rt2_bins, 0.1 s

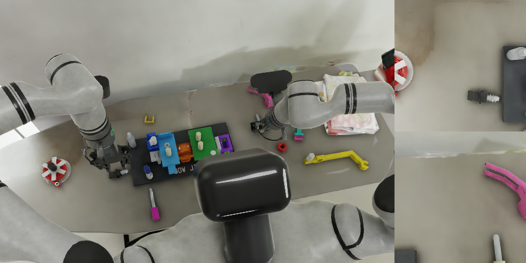R 366 -192 15, 34 -1 -94, -3 -100 0, 29. L 278 213 133, 0 0 -100, 3 -100 0, 29. Camera -61 85 870, 47 -9 -88, -20 -98 0

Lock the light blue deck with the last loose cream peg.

0 128 128 128 127 129 128 255 128 128 128 128 128 128 134
